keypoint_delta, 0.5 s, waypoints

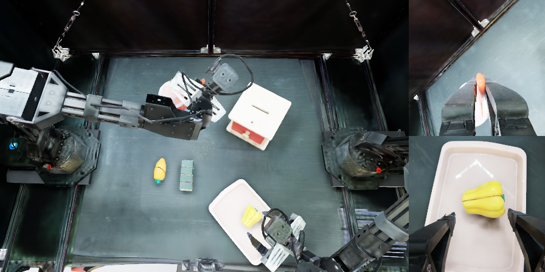R 147 738 -3, -53 71 46, 66 0 75, 65. L -21 565 365, 6 55 84, 74 53 -40, 4. Camera 778, -1 94 35, 100 1 0

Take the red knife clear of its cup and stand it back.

R496511510503501503504498503 L480568511495496503502501499
